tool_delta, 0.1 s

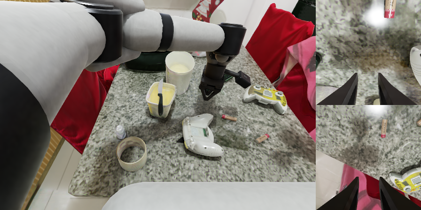R 395 251 255, -1 100 -2, -47 1 88, 27. L 178 376 416, 0 100 0, -31 0 -95, 27. Base. Camera 440, 0 72 70, 100 0 0

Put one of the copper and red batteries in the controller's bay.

R499498499500500500502 L500500500500500499501
